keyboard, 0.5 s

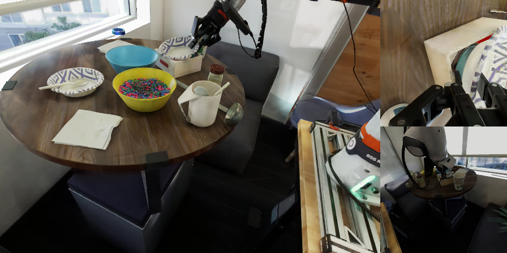R 47 281 768, -53 83 -15, -75 -55 -37, 26. Camera 364, 7 66 74, 99 -10 0

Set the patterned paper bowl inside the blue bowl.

> r1 w1 x10
